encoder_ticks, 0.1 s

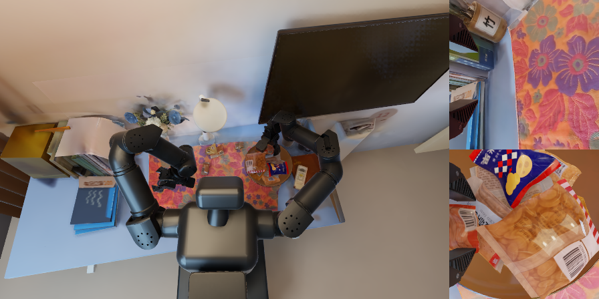R joints -104 -49 123 -86 -3 -14 76, 479 -282 83, -6 -14 -99, 61 78 -14, 67. L joints -141 18 -142 -142 129 77 40, 269 327 178, 31 63 -71, -95 22 -23, 67. Camera -154 -27 1282, 47 1 -88, 0 -100 -1
866,1490,3448,1064,2015,1886,2907,67,446,2249,432,428,3521,2926,2503,67

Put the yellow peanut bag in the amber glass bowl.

822,1466,3436,1043,1992,1879,2953,68,446,2249,432,428,3521,2926,2503,69
